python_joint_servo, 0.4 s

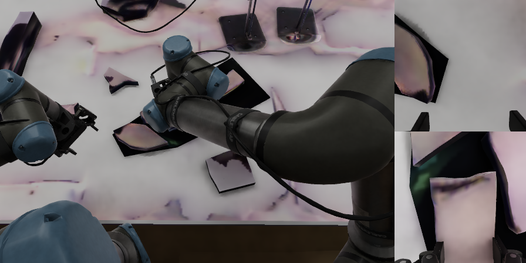R joints -44 -120 -92 -59 88 -63, 545 50 55, 0 -1 -100, 95 33 0, 54. L joints -57 -78 -132 -58 78 162, 404 346 132, 11 -18 -98, -76 62 -20, 87. Camera 1 -1 862, 51 1 -86, 1 -100 -1
right.servo_j([-0.772, -2.099, -1.610, -1.035, 1.543, -1.107])
right.gripper.move(0.054)
left.servo_j([-0.996, -1.370, -2.300, -1.017, 1.354, 2.824])
left.gripper.move(0.087)

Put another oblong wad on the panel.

right.servo_j([-0.755, -2.093, -1.629, -1.023, 1.543, -1.176])
right.gripper.move(0.014)
left.gripper.move(0.088)
